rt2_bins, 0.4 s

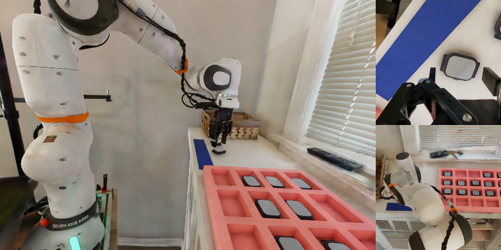R 528 37 45, -2 0 -100, 93 37 -1, 68. Camera 150 -474 286, 39 89 -26, 92 -38 7

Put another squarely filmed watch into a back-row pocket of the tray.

0 128 128 117 128 128 106 58
